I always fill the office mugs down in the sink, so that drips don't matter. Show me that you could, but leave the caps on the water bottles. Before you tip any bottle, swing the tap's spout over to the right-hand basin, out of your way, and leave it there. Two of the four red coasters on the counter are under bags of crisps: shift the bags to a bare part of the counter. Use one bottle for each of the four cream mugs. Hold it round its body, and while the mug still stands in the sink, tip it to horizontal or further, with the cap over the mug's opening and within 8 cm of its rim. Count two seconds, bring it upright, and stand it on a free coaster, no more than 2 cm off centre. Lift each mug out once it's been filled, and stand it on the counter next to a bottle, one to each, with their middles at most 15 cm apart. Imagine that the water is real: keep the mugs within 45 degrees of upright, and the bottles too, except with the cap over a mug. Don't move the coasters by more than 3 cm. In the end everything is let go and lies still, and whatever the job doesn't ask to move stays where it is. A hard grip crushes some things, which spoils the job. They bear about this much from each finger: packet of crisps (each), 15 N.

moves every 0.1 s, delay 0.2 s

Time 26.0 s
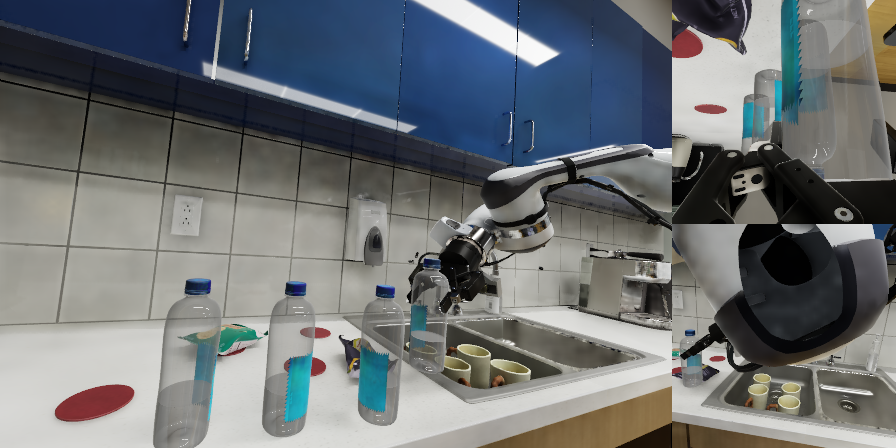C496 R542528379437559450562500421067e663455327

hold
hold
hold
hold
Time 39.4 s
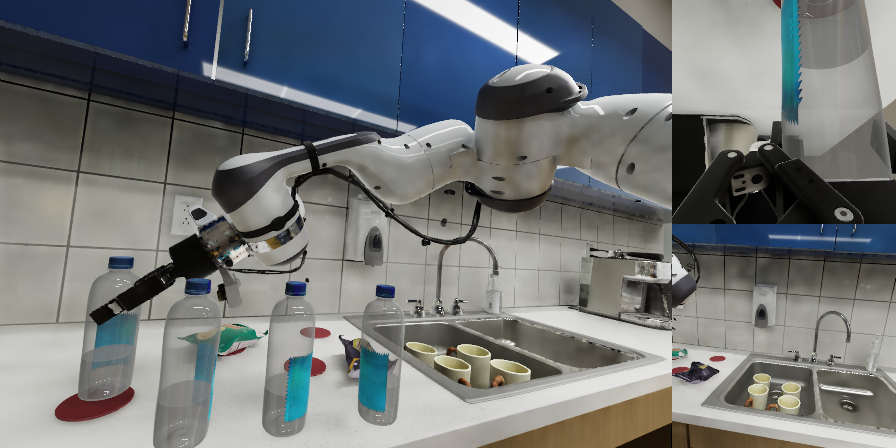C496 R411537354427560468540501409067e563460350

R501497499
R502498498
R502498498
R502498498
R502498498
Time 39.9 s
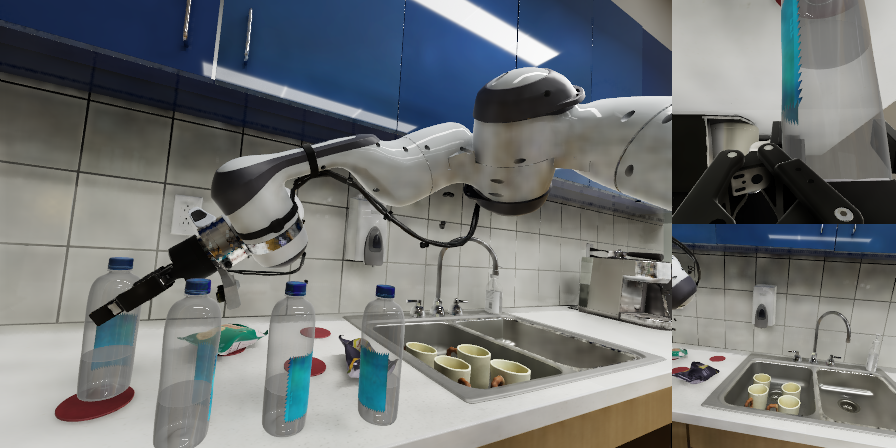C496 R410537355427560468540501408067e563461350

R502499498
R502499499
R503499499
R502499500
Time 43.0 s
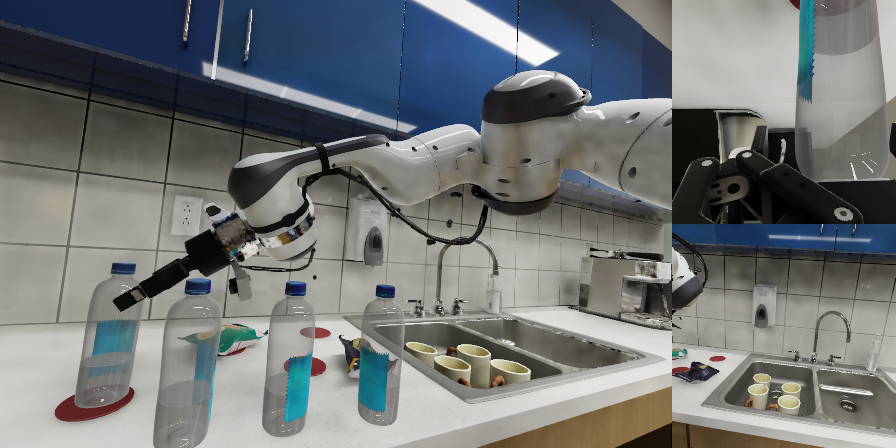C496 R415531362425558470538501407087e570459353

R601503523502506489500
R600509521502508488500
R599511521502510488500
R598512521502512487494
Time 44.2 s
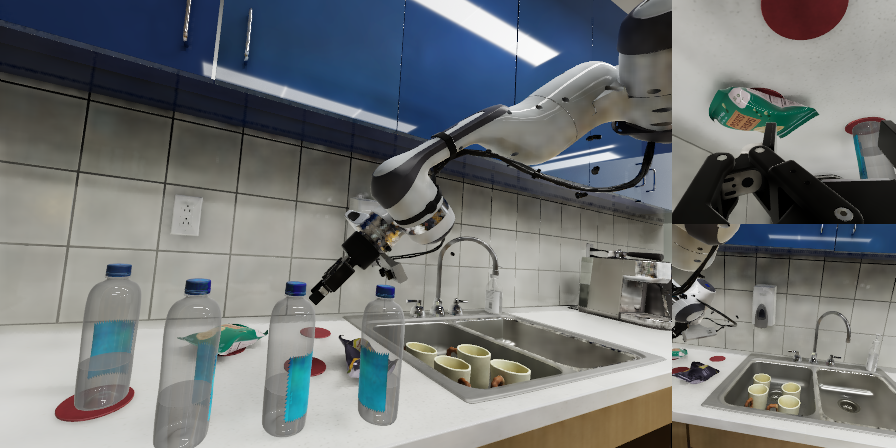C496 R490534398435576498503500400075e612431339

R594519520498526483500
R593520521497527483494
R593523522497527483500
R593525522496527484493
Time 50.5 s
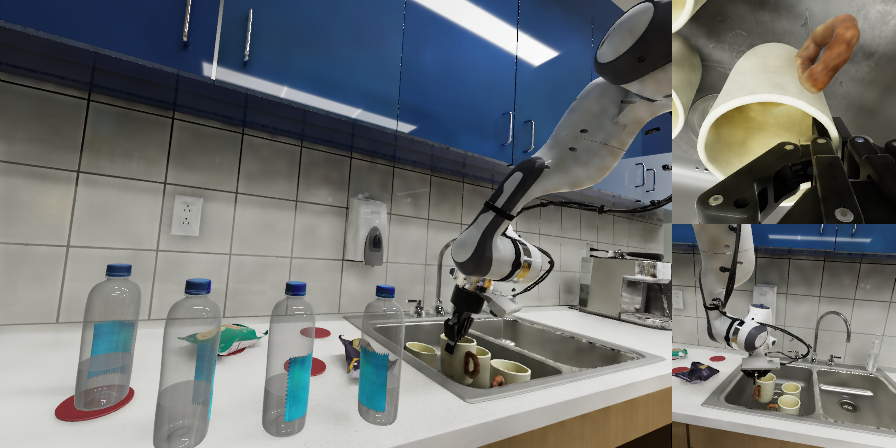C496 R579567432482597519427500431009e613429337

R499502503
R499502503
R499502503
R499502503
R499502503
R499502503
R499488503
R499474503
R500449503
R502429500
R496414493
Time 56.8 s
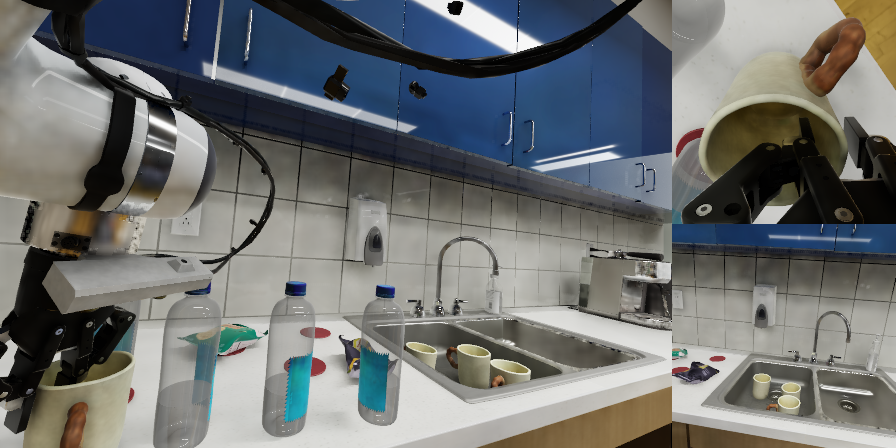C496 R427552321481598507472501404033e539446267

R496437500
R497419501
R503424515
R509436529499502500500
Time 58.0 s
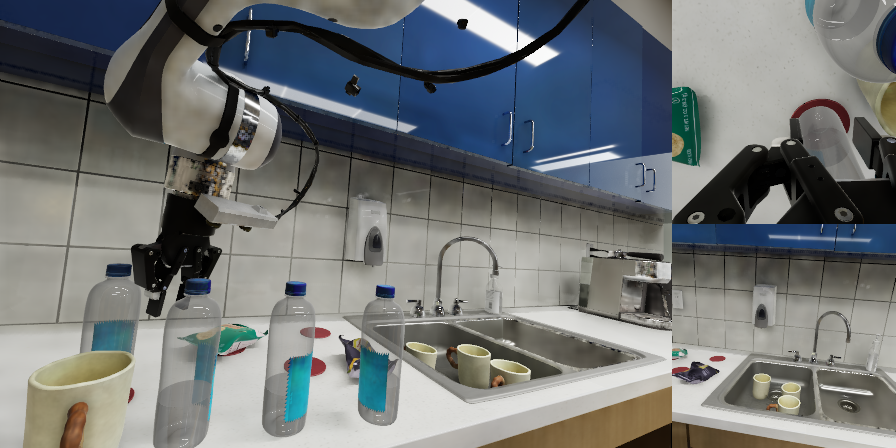C496 R439534356483598506469501405046e541441280

R524519576500502500519
R525521576500503500512
R523521571500504499521
R522520568500505499512
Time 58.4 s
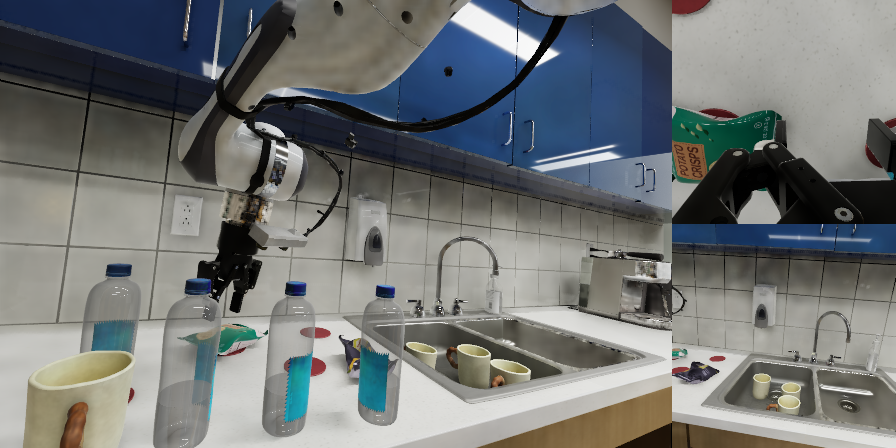C496 R450542380485599506466500406066e537445290

R514515555500504499516
R508510543500503500506
R498501526
R492494514
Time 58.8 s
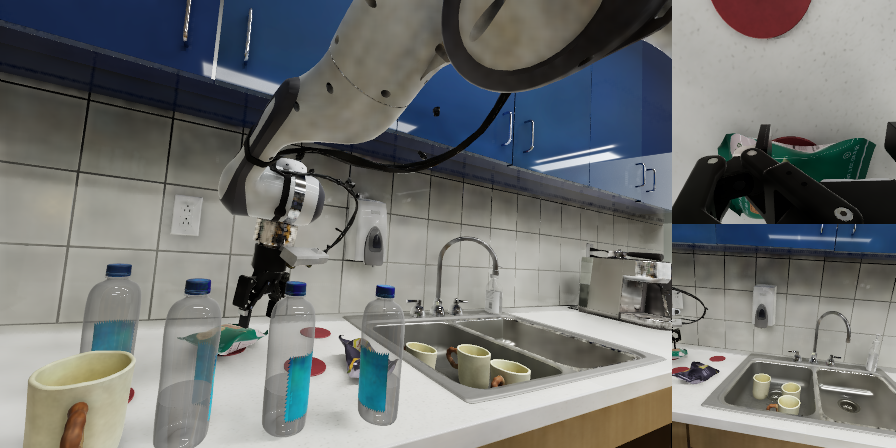C496 R461551399488599505460500408085e534451300

R488489506
R488487503
R489487504
R491487504
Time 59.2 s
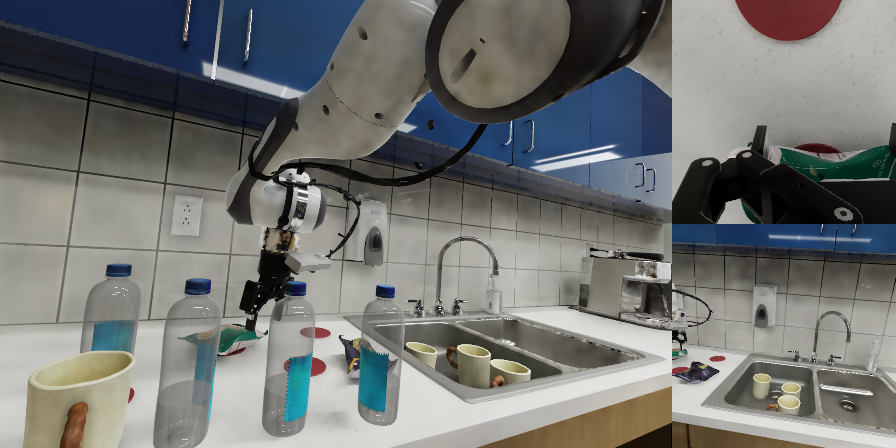C496 R462553403489599505460501408087e533454304

R493489504
R496492503
R499496502
hold
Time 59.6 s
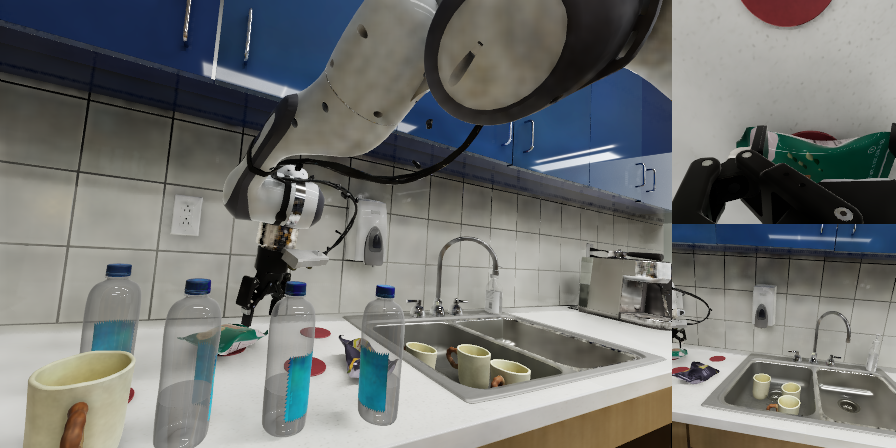C496 R459551403488599506461501408087e533454304

hold
hold
hold
hold
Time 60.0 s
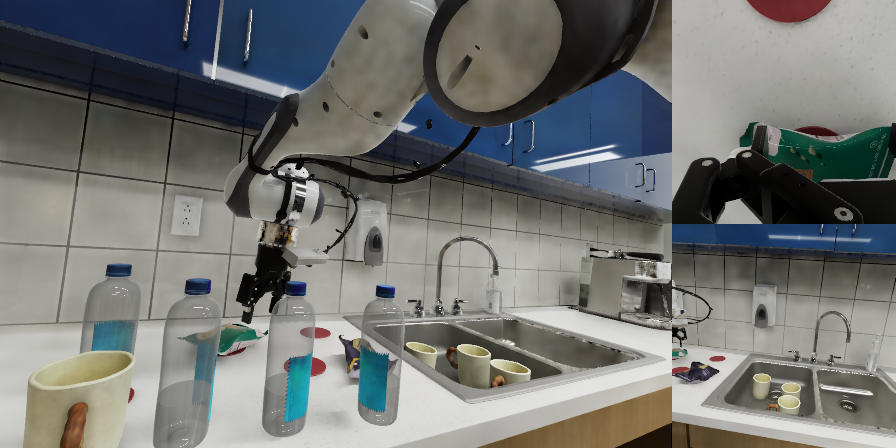C496 R459550404487599506460500408087e533454305

hold
R501513499
R501525499
R501541500
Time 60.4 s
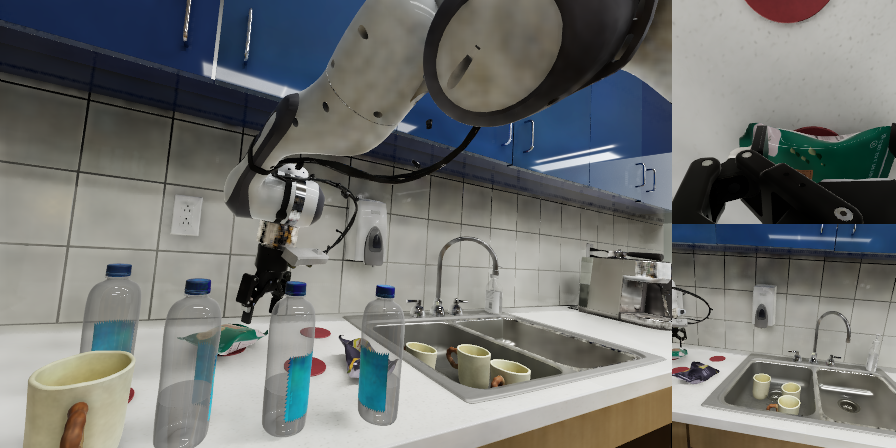C496 R459550404487599506460500408087e533455305

R502553503
R494549510504500503500
R486540515506499506500
R473523522508495511500
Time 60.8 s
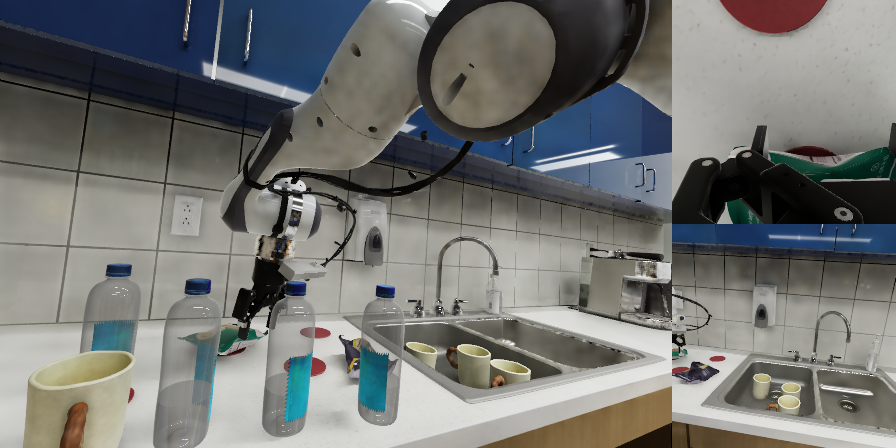C496 R459560402488599503459498409087e531458305

R461510528509492514500
R453502532509490516500
R450500535509489517500
R448501535509488517500
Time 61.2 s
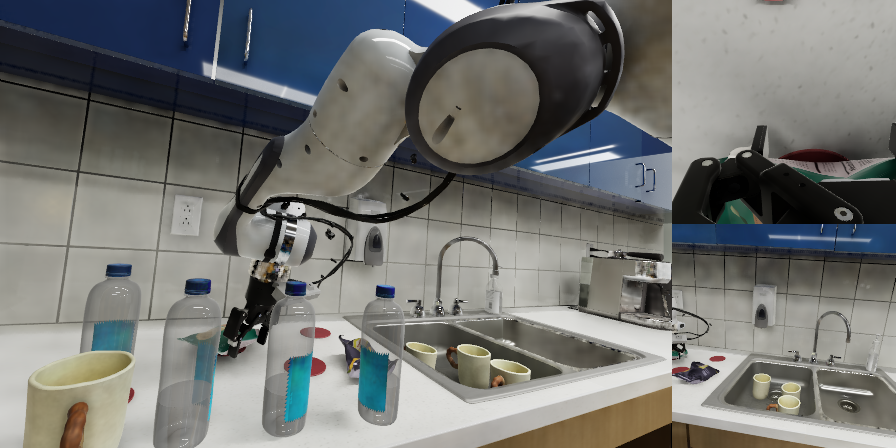C496 R452568405478597507461498408087e530464308

R448503534509487517500
R447504532509487517500
R445505530509487517500
R451505527508489515500
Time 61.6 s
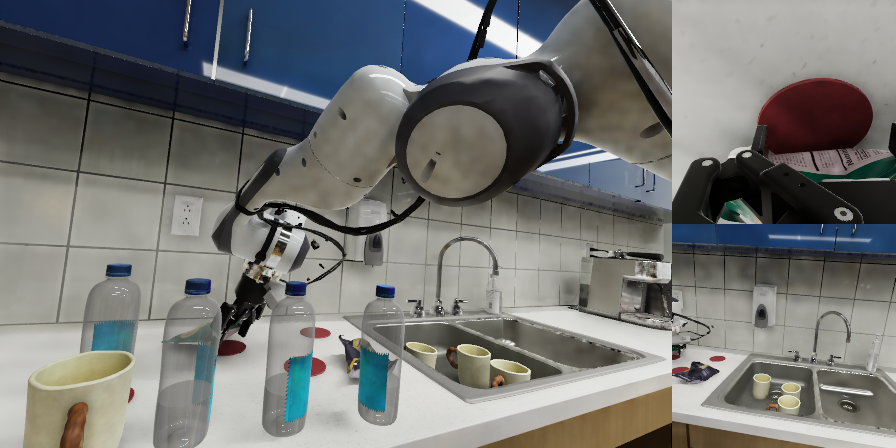C496 R438566412461592508471496405087e530470316

R456505524508490513500
R469505519507493509500
R479505514506495506500
R487504509505497503500
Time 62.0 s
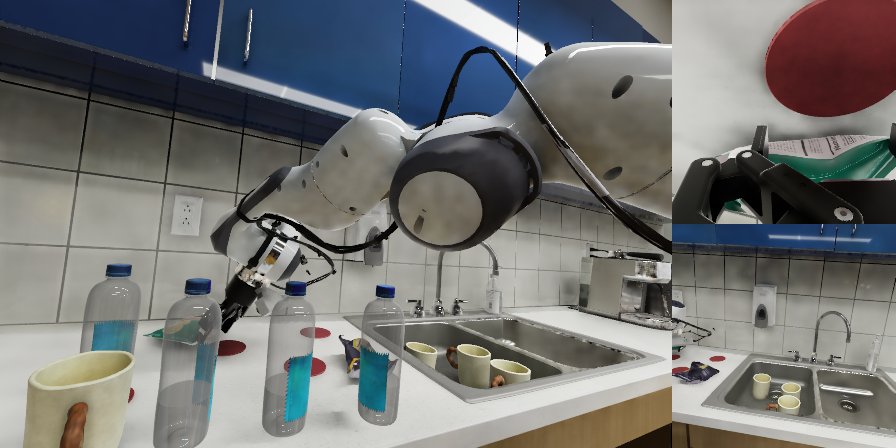C496 R426567417449586507480496402087e531480324

R491503507505498502500
R494502505504498502500
R495503505504499502500
R497503505504499501500
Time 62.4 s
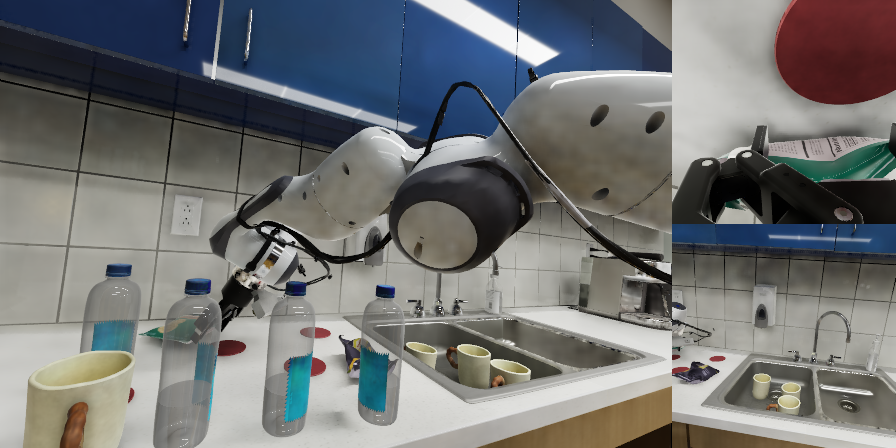C496 R423567418446584507482497402087e532484327

R499503504503499501500
R500502503
hold
hold
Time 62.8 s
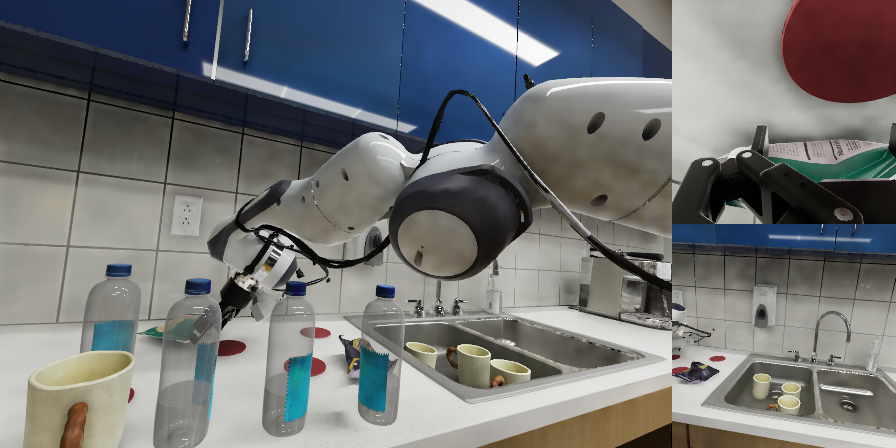C496 R422568419445583509483500401087e532486327

hold
hold
hold
hold
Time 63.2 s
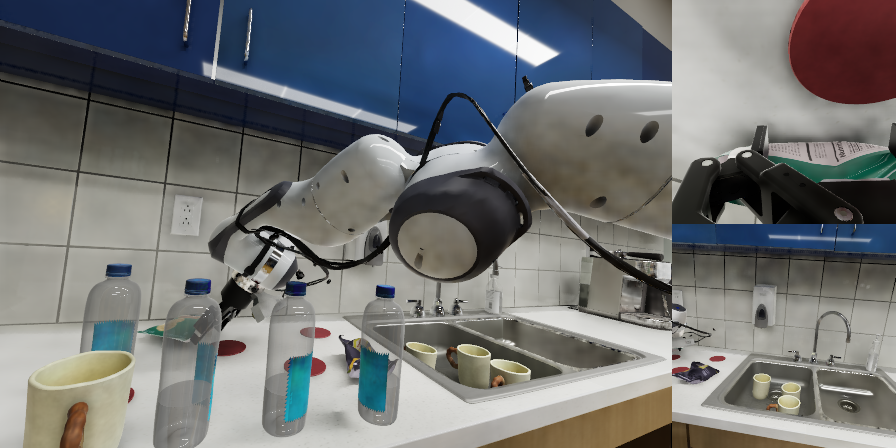C496 R422568420445583510483500401087e532486327

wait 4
R511490497
R521481495
R533460492
R541442488
R556436480499496501500
R569437473498491503500
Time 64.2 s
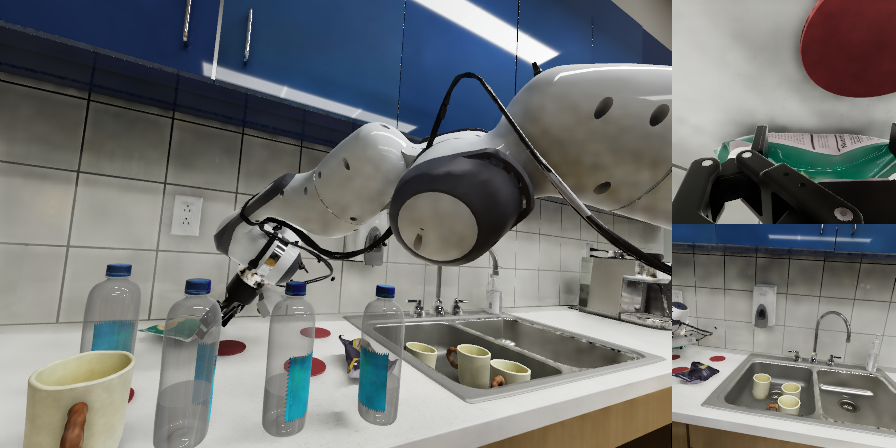C496 R425563422444582511484502401087e532480325

R585452464497486505500
R596465458495482506500
R601473453494480508500
R601475449494479509500
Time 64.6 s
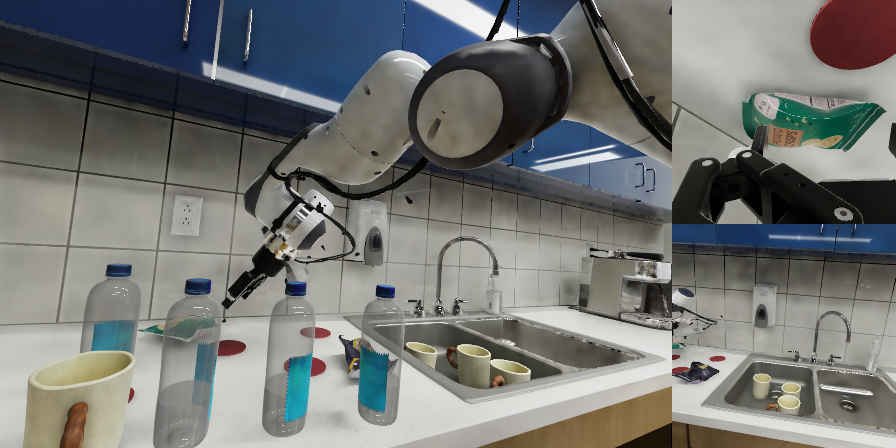C496 R439545421439579509492505400087e537458320

R599474448494479510500
R596472449494479511500
R593470449494481511500
R592470450494482511500
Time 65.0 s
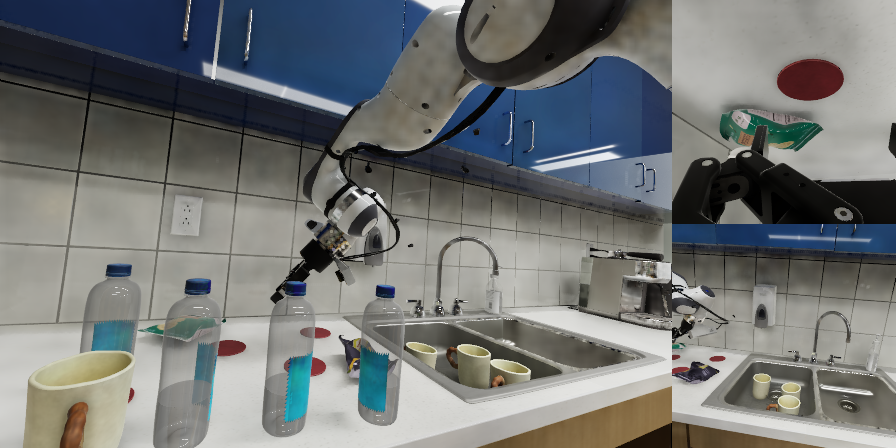C496 R466539414434575495512503401087e550440318

R591470449494483509500
R589470448494484508500
R587471446494487507500
R585472444494489507500
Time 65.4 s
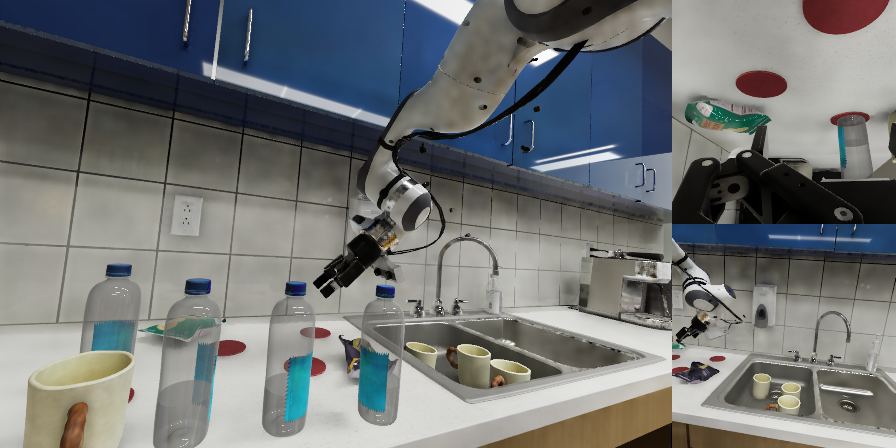C496 R492531406430569482528503404087e564428316

R581477436494492506500
R577481428494493506500
R565489420494495506500
R554495417495496506500
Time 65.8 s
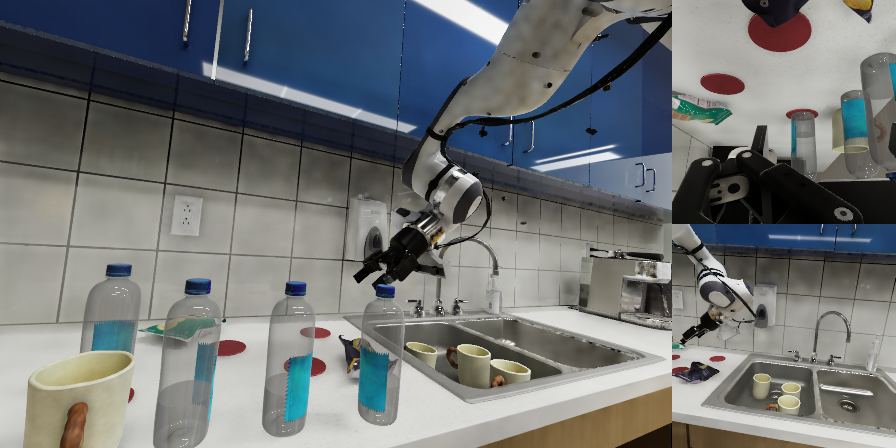C496 R516524396429566474537502407087e582419312

R538500425496498505500
R525501433496499505500
R513500452496500504500
R508500468496500502500
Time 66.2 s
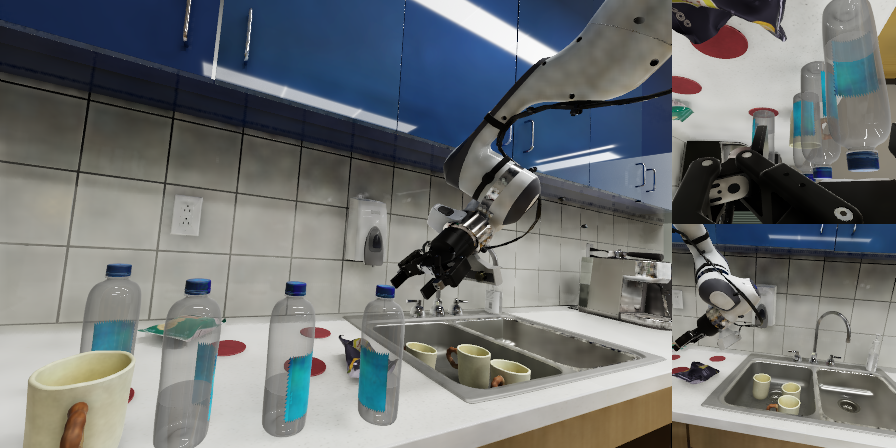C496 R533523379429563470540502409087e606414304

R505501480496500500500
R505504486496500498500
R505507488496500497500
R505508489496500497500
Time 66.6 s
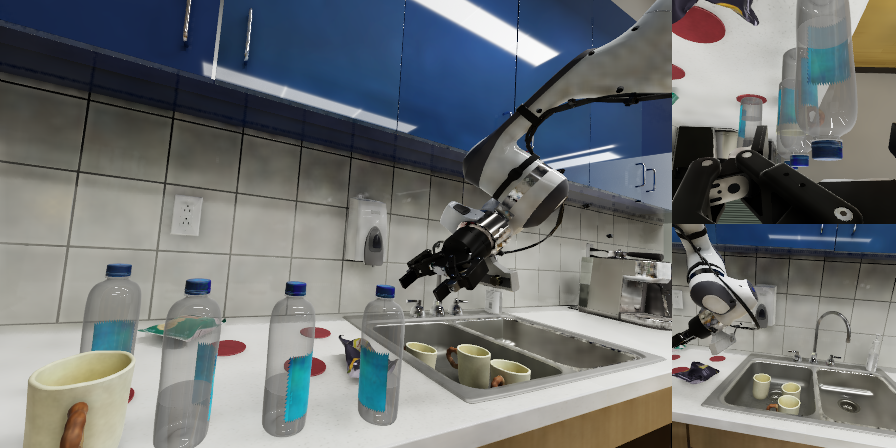C496 R534521372425559470540504409087e619414300

R504506491497500497500
R503503494
R502501497
hold
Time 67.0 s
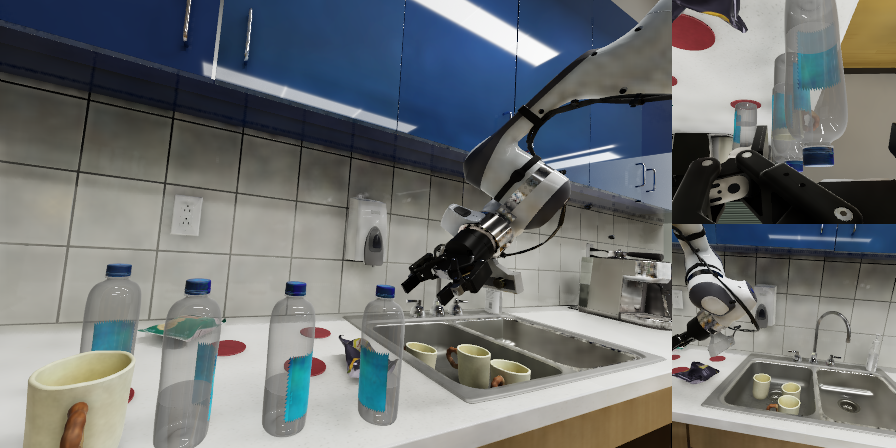C496 R535523369427560468541500409087e620414299

hold
hold
hold
hold
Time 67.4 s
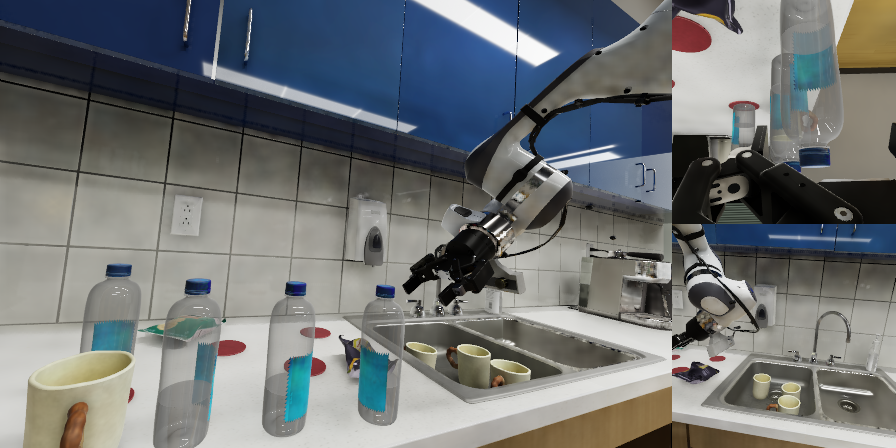C496 R535523369427561468541500409087e621415299

hold
R492508498
R483515494
R472524490
R463530489
R463534489
R466535491
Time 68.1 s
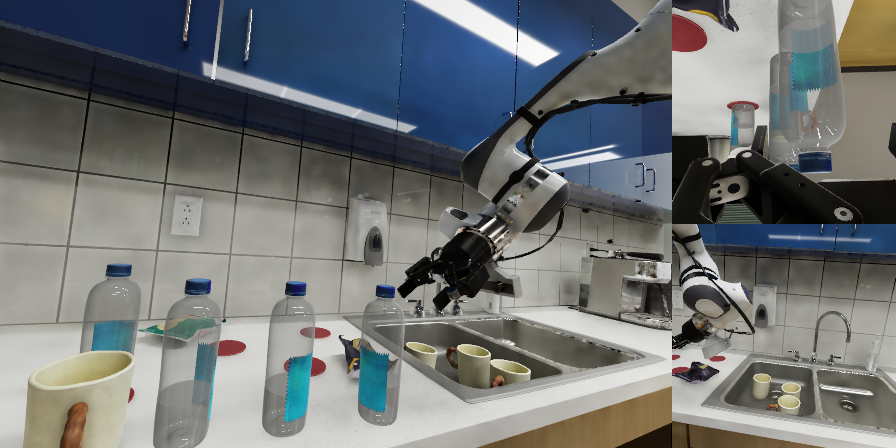C496 R531526366427560467540499408087e619414300

R471533494
R475529497
R480524500
R484519502
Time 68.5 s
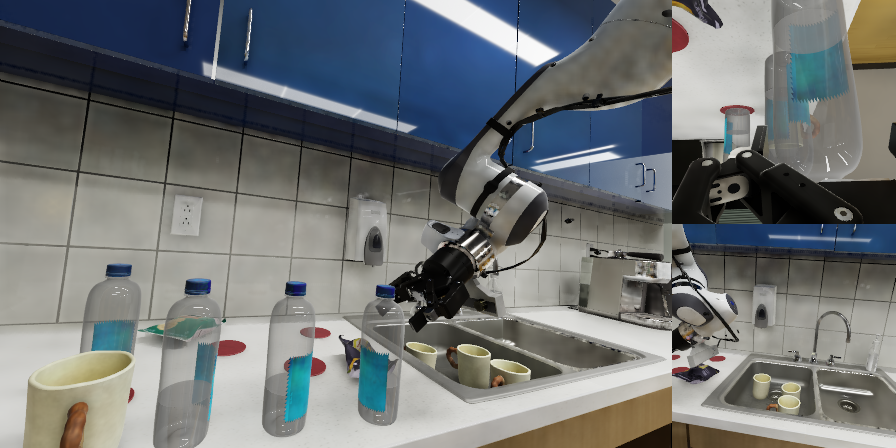C496 R521533361427559466540498408087e609414304

R488513505
R491507506
R492504507502500502500
R493501507502500502500
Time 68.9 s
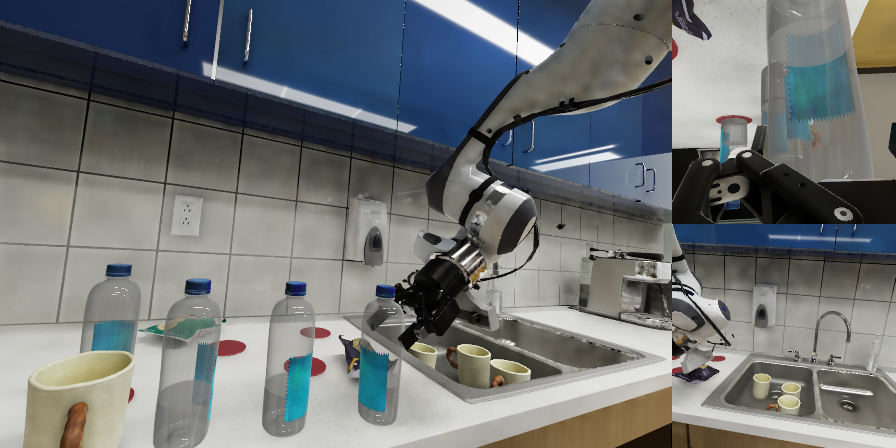C496 R518539359428561466540497409087e601414305

R493501507502500502500
R493501506502499502500
R493501505502499502500
R493501505502499502500
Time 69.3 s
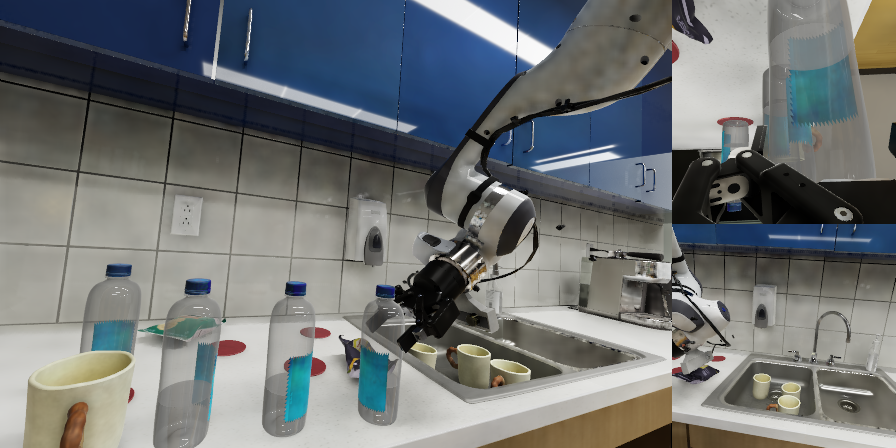C496 R518539359428561467540497408087e599414305

R494501504
R496501503
R499500502500499500460
R500499500500500500460
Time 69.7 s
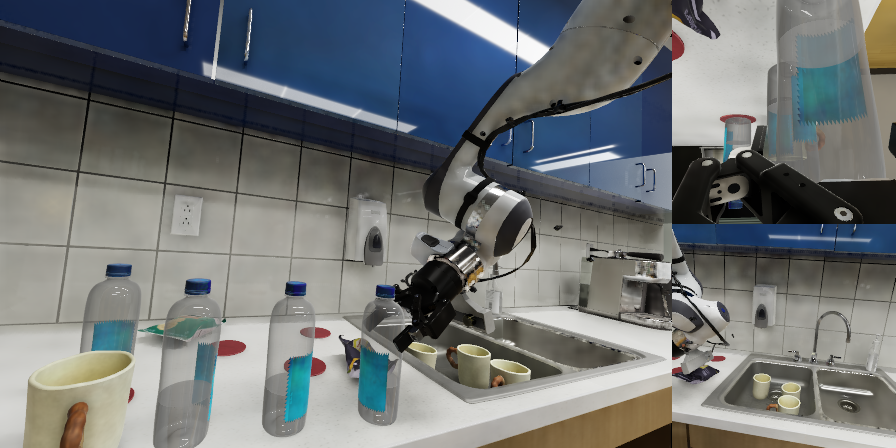C496 R517539360427560468540500408087e597414305

R501499500500500501460
R501498499500500501460
R501498499500501501460
R500498499500501500460
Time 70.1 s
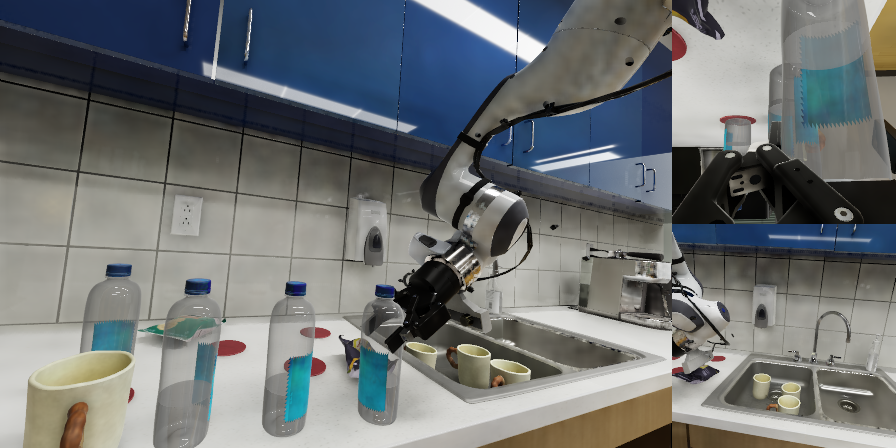C496 R516540361427561468541500409068e595414305

R500484498500501500460
R500470498
R500459498
R498450497
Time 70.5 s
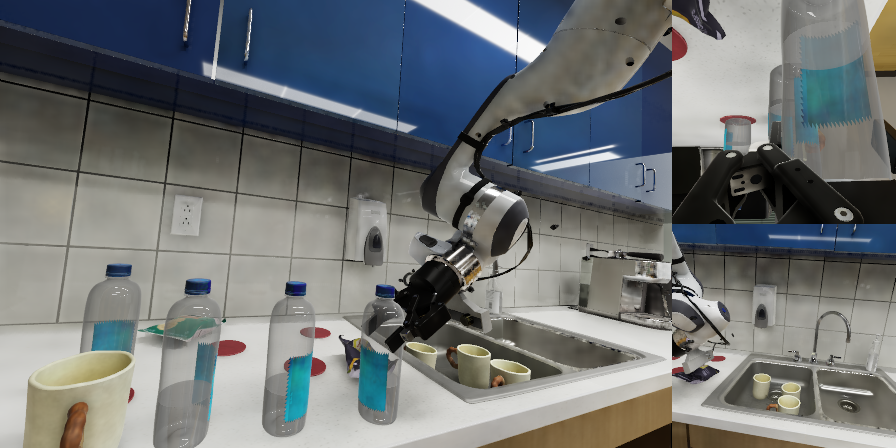C496 R517540361428561468541500409067e597414305

R498458497499502504490
R500470497499502504490
R503483496
R504492496
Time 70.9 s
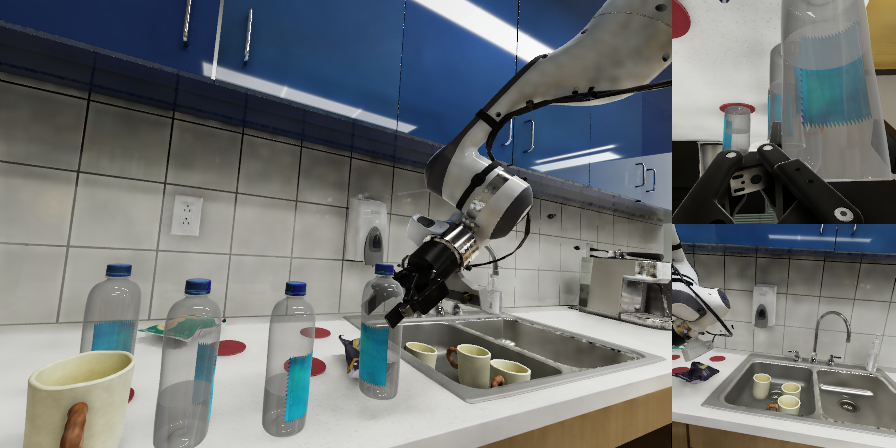C496 R516530361428561467542500409067e609414305

R504496496
R503496497
R502495498
R501494499
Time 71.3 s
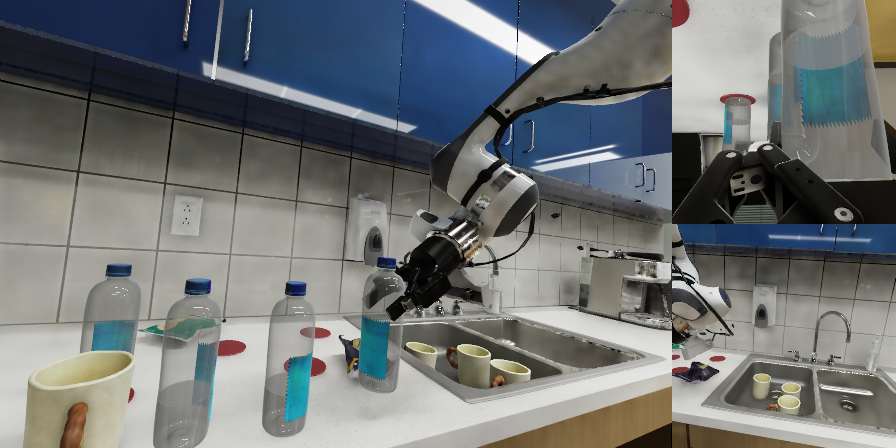C496 R516528361427560467541500409067e614414304

R501496499
hold
hold
R500502500
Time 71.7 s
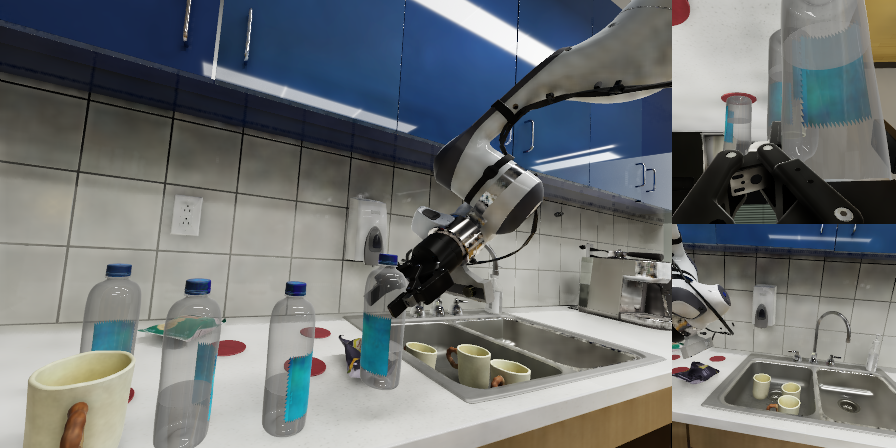C496 R516527360426559468540500408067e617414303

R499502501
R499502501
R500502501
R500502501
R500502501
R500502501
R500502501
R510498509501500498490
R520494517
R537486530501501498490
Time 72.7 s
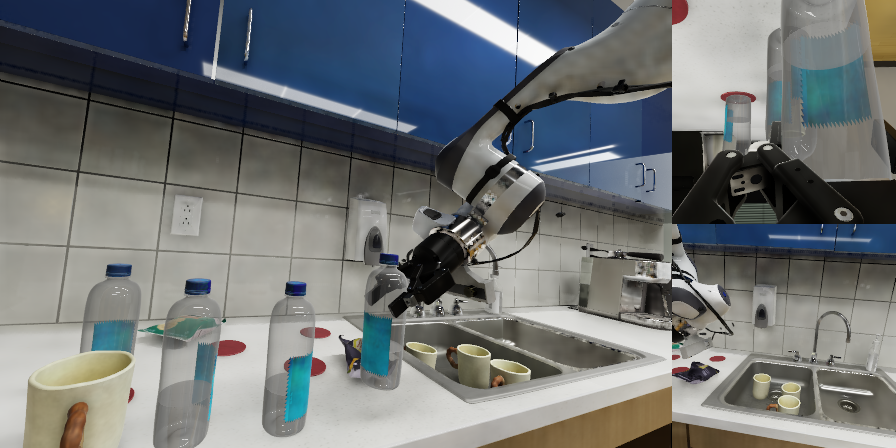C496 R517527360427560467540500408067e618415303

R549478540501502499490
R559471545500502500490
R564468548499501501490
R565469549499501501490
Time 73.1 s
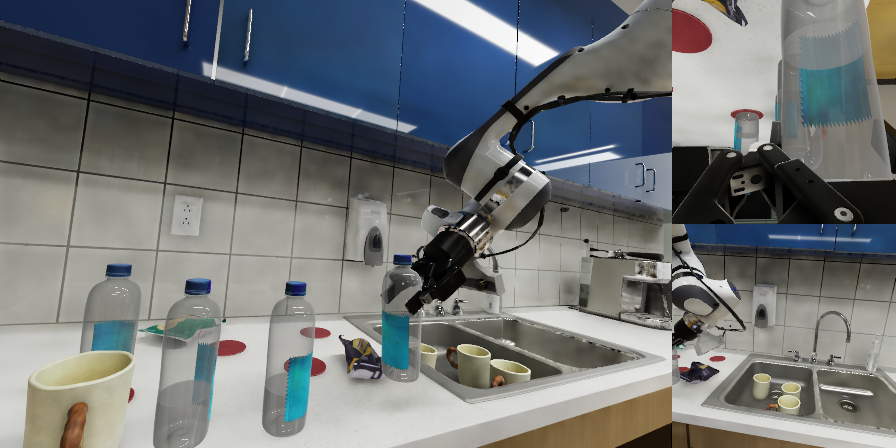C496 R527526369430565470539500408067e620415302

R565472551499501500490
R563478553
R562482554499500499490
R557489556500499497490
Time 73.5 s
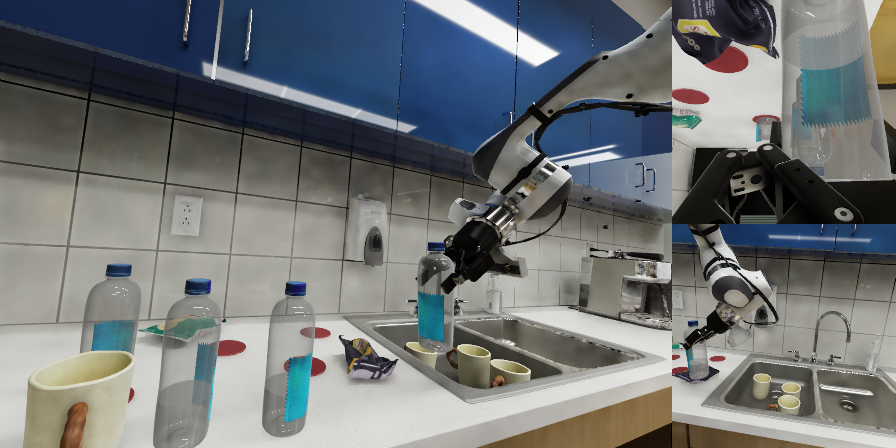C496 R547519384430566473536501407067e625416303

R540493542501497497490
R539493543502497497490
R542495546501497498490
R549497554500499500490
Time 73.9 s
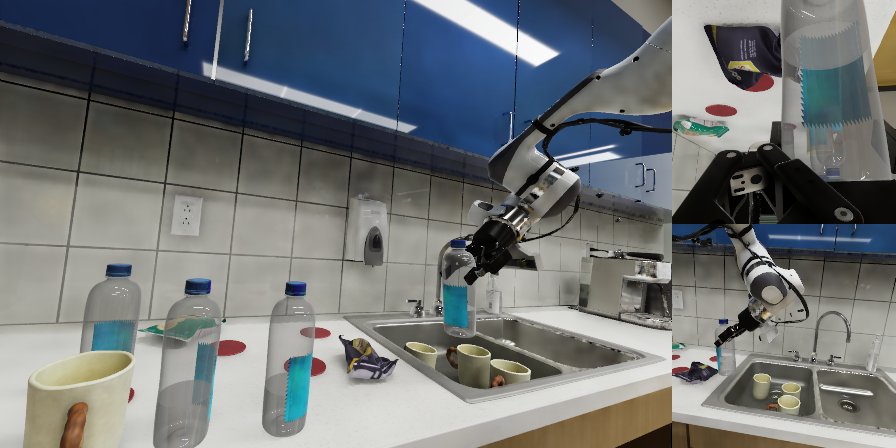C496 R565517400430568475533500406067e625418310

R552501561498501502490
R552506564497502504490
R550512565496503503490
R548516566497503502490
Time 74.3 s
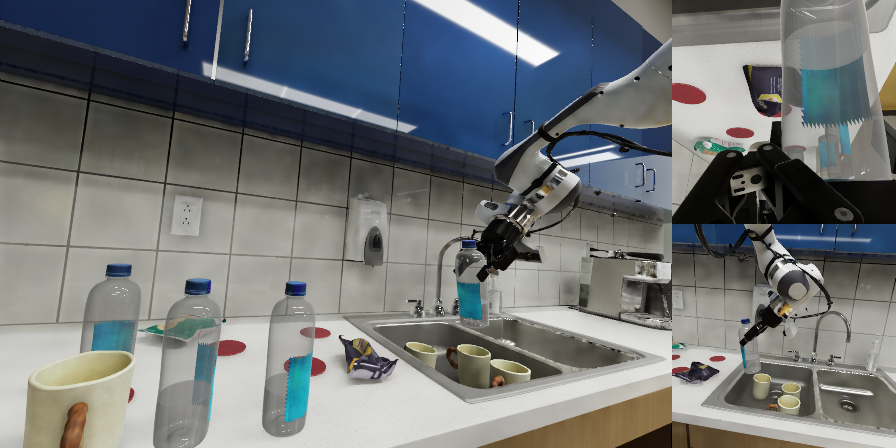C496 R580517417435573479533502406067e632424319

R547519567498505498490
R546521567499506495490
R545525565499510489490
R543528562500512485490
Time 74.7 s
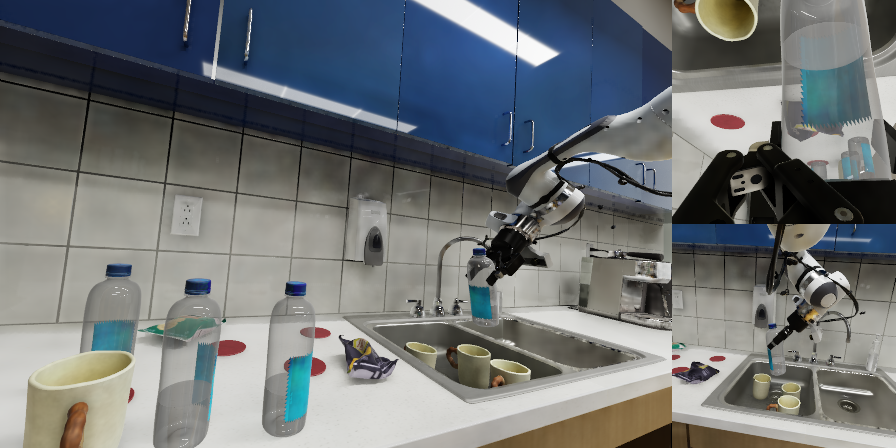C496 R597521436436575484527503404067e641437331

R536529553500513481490
R530529546501513477490
R524527532502510474490
R521525521502507472490
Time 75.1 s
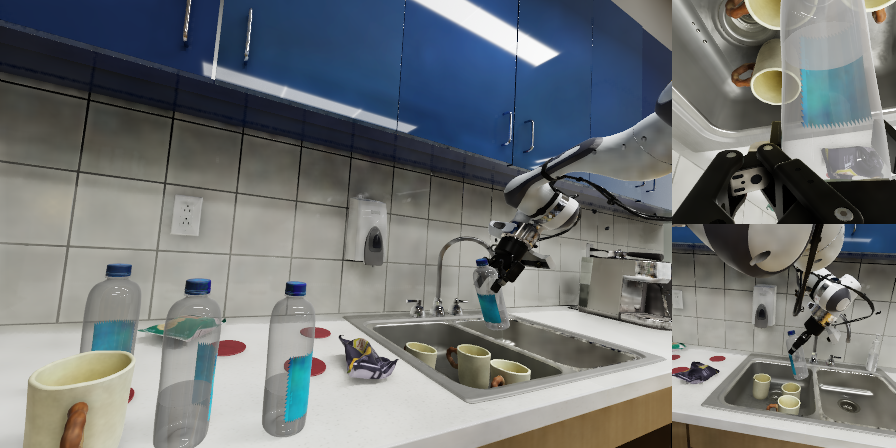C496 R611529454447585493514501401067e641445341

R520522511501504470490
R521519502501502469490
R521517498501501468490
R521517494501501467490
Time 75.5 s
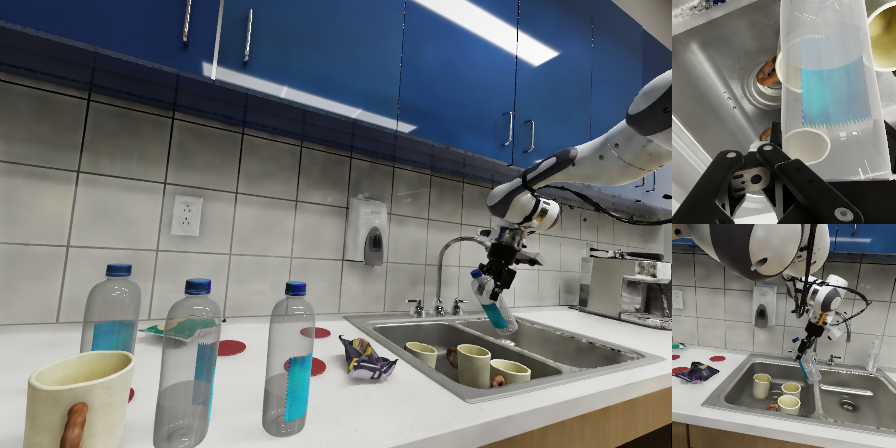C496 R616537462471596499507501400067e634446346

R521520491501500467490
R520522489501500467490
R519524488501500467490
R519524488501500467490
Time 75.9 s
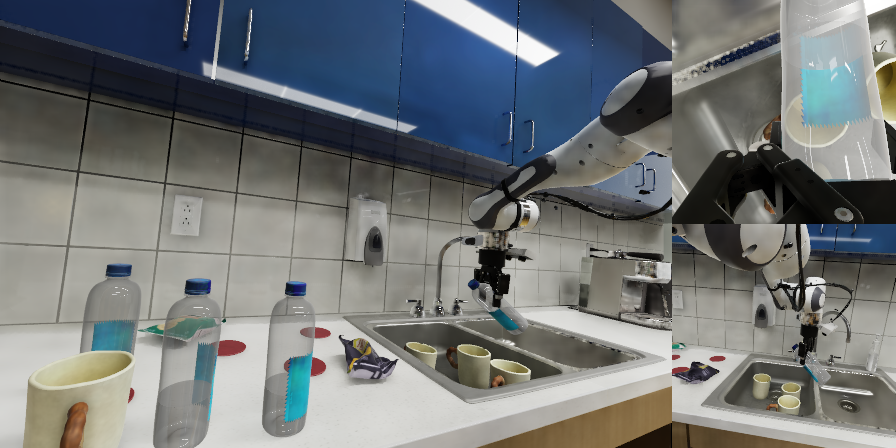C496 R621542464502600501507501400067e626444348

R517524489502500467490
R516523490502500468490
R513524491502500468490
R512526492502500468490
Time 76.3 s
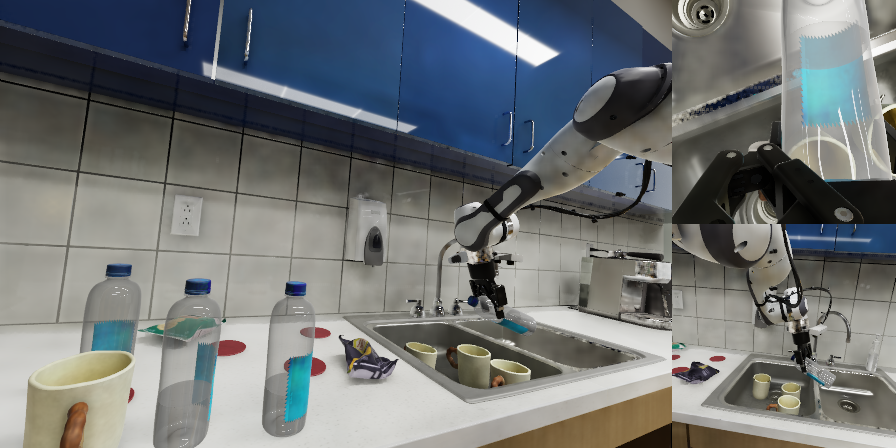C496 R625550464534594502507500400067e617445351

R512526492501500470490
R512525491500501471490
R512519492499501475490
R512513495499502479490
